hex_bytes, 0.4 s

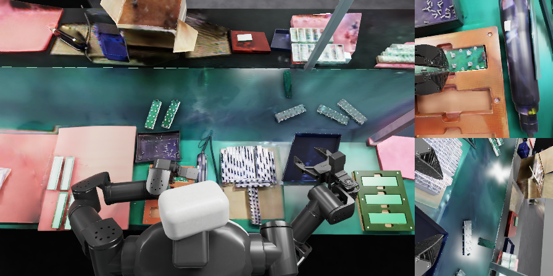R 396 1100 349, -33 56 76, 92 1 39, 92. L -179 1277 270, -1 100 1, -16 0 -99, 3. Camera 1337, -1 94 35, 100 1 0

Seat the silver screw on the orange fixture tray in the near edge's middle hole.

8008008008008008000007FD800828800800800FFF
